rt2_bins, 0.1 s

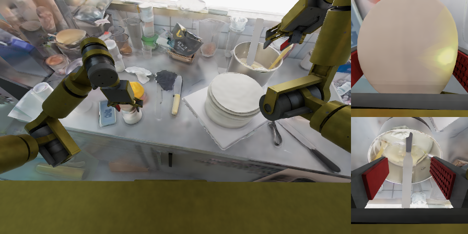R 598 -387 329, 46 -6 -88, 13 99 0, 55. L 463 199 80, 17 1 -99, 0 -100 -1, 80. Base. Head 0 57. Camera 60 0 657, 54 -2 -84, 0 -100 3

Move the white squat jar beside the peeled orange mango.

0 128 128 128 128 128 128 86 120 129 135 129 128 129 0 128 128 128 128 128
